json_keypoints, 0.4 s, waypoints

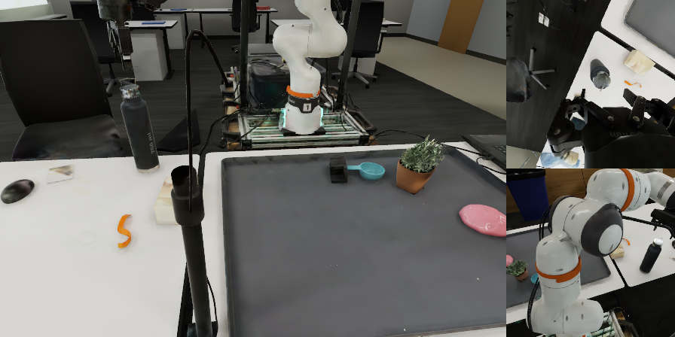R 255 -571 314, 2 -5 -100, 90 44 0, 87. Camera 1132 -304 507, -85 8 -52, 9 100 0
{"arm": {"points": [253.0, -565.5, 433.9, 207.5, -595.1, 314.2, 303.4, -547.5, 313.9]}}

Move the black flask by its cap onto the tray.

{"arm": {"points": [254.9, -564.2, 367.9, 206.1, -587.3, 248.0, 303.2, -541.4, 247.8]}}
